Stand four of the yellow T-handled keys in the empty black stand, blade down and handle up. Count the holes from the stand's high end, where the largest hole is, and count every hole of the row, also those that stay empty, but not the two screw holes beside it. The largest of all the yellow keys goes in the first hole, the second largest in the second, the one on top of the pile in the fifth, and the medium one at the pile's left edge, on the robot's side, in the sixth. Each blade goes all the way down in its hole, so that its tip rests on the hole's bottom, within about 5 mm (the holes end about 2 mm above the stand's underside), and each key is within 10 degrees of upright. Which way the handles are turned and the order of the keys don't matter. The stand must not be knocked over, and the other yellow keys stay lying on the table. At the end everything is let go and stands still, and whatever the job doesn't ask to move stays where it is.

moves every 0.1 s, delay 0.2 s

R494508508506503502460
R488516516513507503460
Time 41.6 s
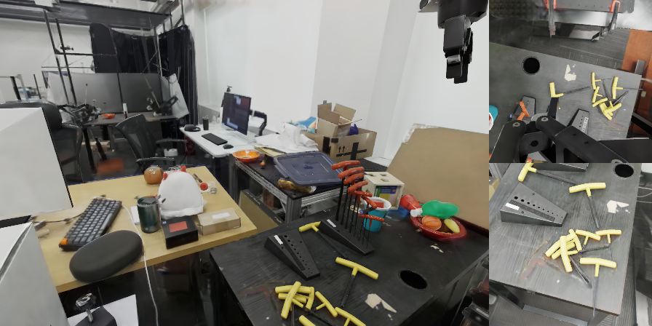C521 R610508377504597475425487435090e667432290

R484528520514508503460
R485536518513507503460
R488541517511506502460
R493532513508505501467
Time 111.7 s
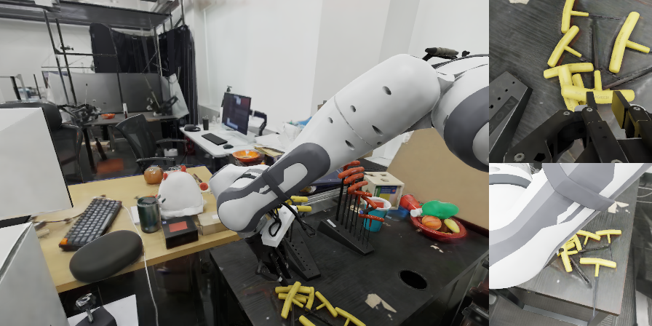C521 R532635371551584481447513416023e581511330

R522521486
R520518487501499501500
R517516489
R515513490
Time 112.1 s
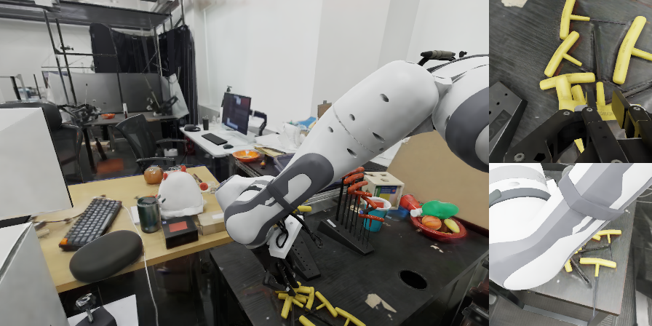C521 R538642368553583481448514416023e581511329

R510507493
R507506496
R504505497
R503506498
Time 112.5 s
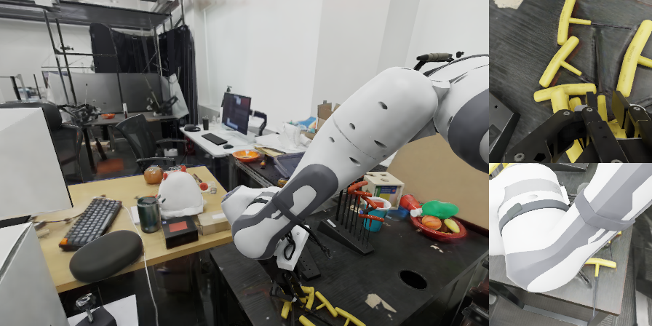C521 R542647366553583481449514415023e581511328

R502506498
R502508498
R502510498
R502510499
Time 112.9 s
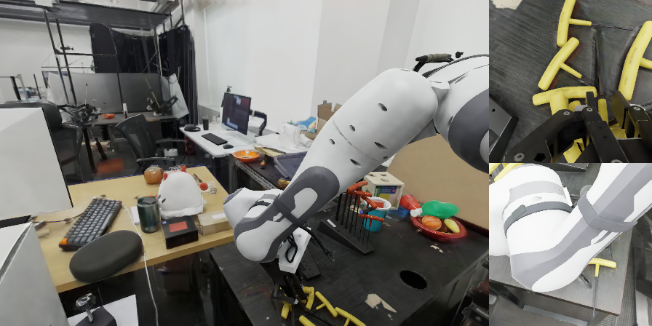C521 R543648365553583481449514415023e581511328

R502509499
R501508499
R500506500
R500505500
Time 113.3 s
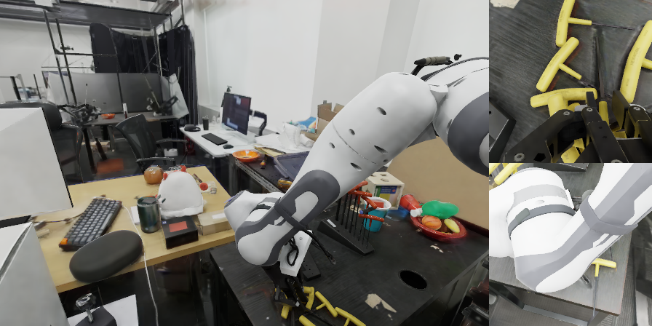C521 R544650365553582481449514415023e581512328

R499504500
R499504500
R499503500
R499503500
R500503499
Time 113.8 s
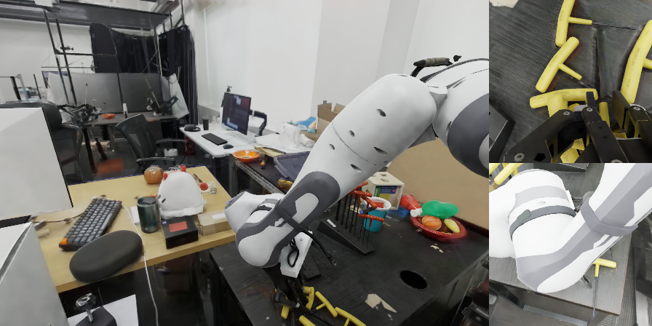C521 R544651365553583481449514415023e581512328

hold
hold
R500497499
R500496500
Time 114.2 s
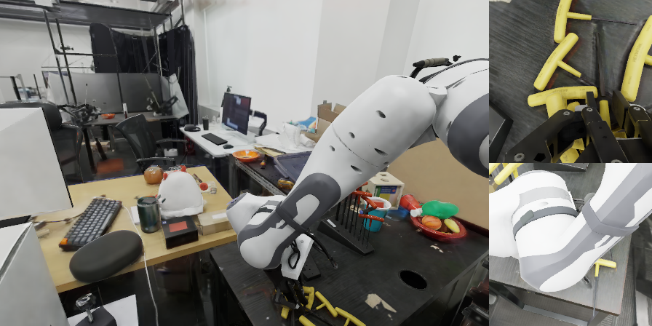C521 R544652365552584482448514416023e581512328

R500496501
R501496502
R501497502
R501498501
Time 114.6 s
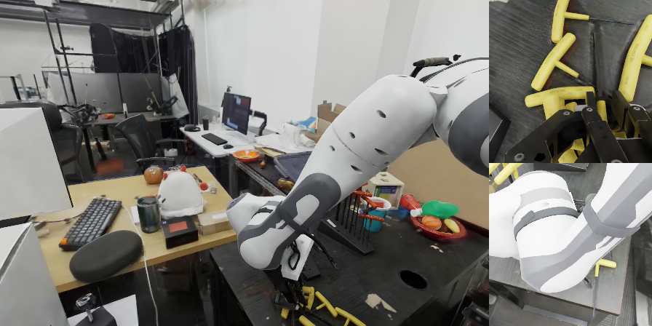C521 R543652365551584482448513416023e580512328

hold
hold
hold
hold
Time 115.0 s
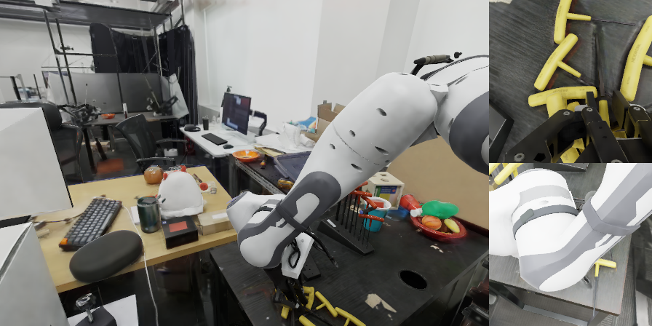C521 R543651365551584482448514416023e580511327

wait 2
R500500500500499500477
R500500500500499500477
R500500500500500500481
R501500500500500500491
R501500501500500500492
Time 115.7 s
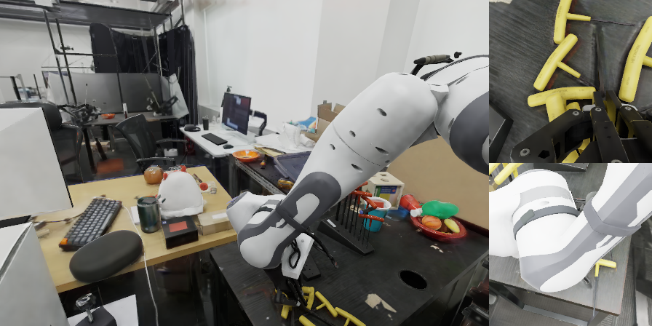C521 R543651365551584482448513415009e580511327

R500500501500500500492
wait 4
R500493500
R500486500
R501477502506504504492
R502470503511507509492
R506465505516511512492
R511461505519513513492
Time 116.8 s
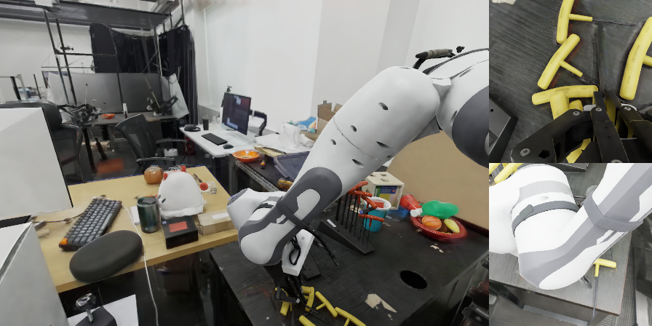C521 R543649366549585484447514416009e580507326

R516459507520514514492
R520460509520515514492
R522461512520515515492
R523462515520515515492
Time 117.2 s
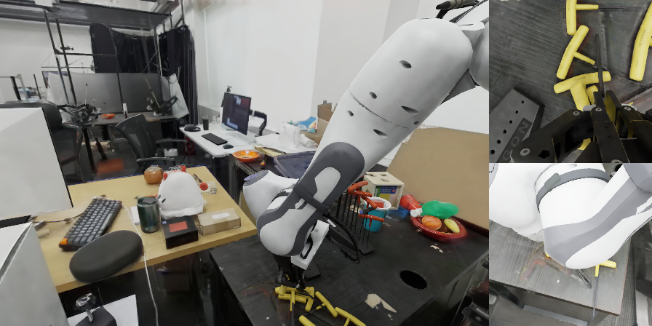C521 R543640372536593496437521425009e581491321

R523464518519515515492
R522466520519514515492
R520468522519514516492
R518470524519514516492
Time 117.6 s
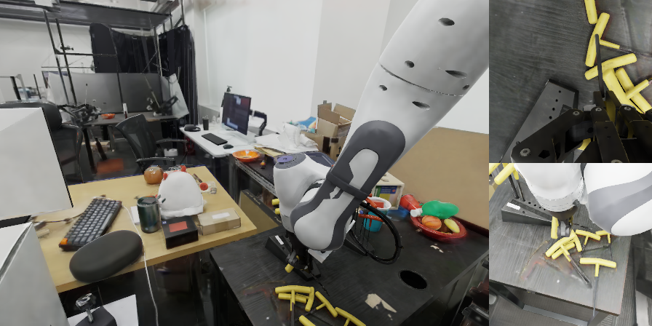C521 R548631378523597510426525437009e584479315

R516473524519514516492
R514475525519514516492
R511478525520513516492
R509481525520513516492
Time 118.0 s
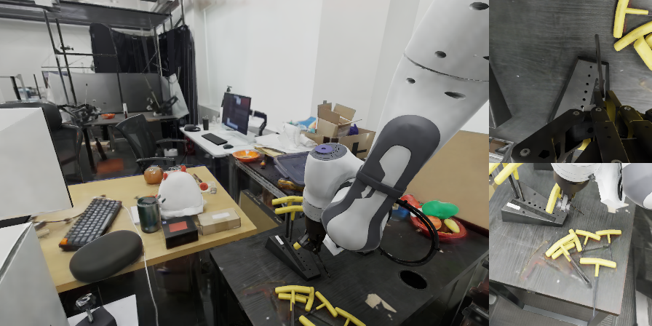C521 R555621389510595530414523455009e587472309

R506485525520513516492
R504490526520512516492
R501496525521512516492
R498501524521512515492
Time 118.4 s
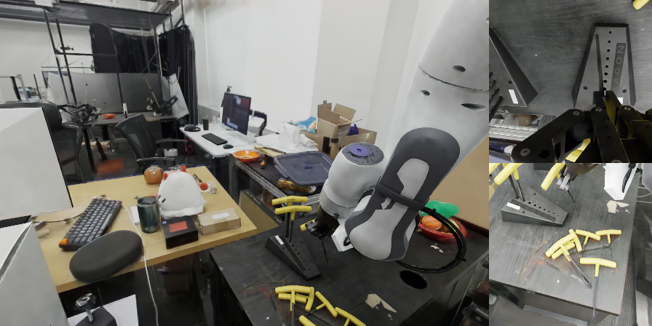C521 R560614397500588548406516471009e585473304

R493506521522512515492
R488509518522511515492
R480517516516507511492
R475523515511503507492
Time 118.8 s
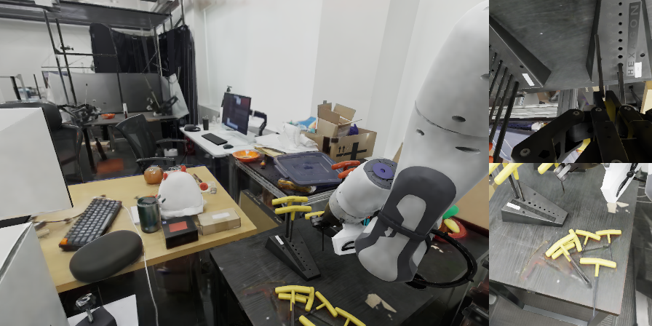C521 R563612403496576565401506487009e581482299

R474524516506500505492
R476521516503500503492
R479519515502500503492
R481518512
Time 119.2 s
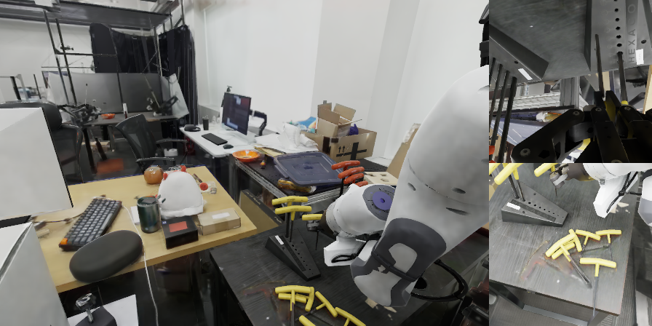C521 R561615405495569572400502492009e577494292

R483518508
R485519507
R485519506
R487518506
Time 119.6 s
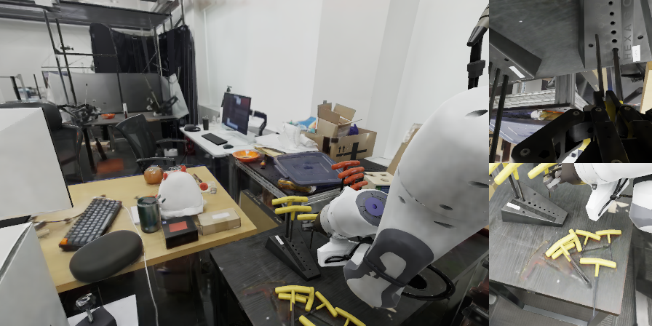C521 R557617409494567574400501491009e576500293

R488518505
R489518504
R490517503
R491515502
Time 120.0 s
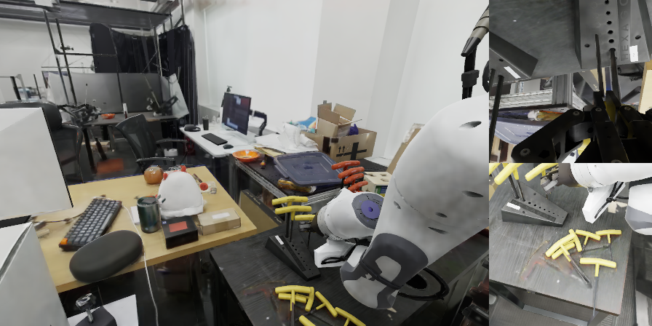C521 R556619410493566575400500491009e575502293

R492514502
R492514502
R493512501
R495509501
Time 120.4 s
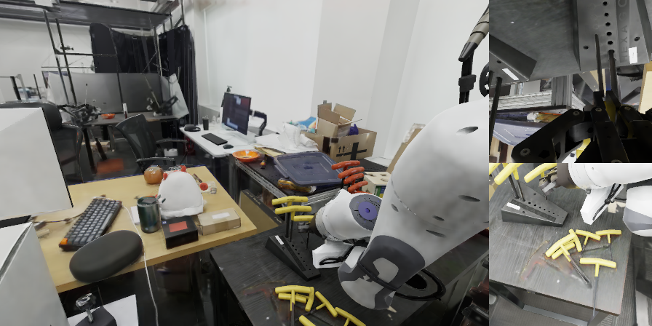C521 R555620410494566574400500491009e575503293

R498506500
R500504498
R500502497
R500501497
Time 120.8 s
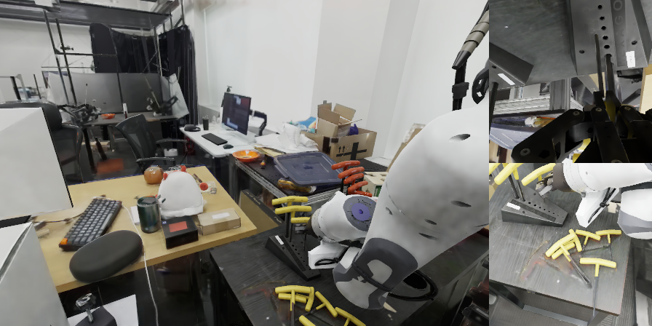C521 R554622411494567574400500492009e575505294

R500499498
R500499498
R500498499
R500498499
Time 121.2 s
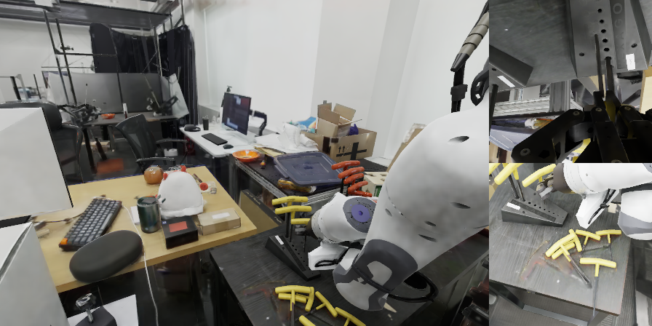C521 R554623411494567574400500492009e575505294

R500498499
R500498499
R500498499
R500498499
R501498499
R501498499
hold
R502499499
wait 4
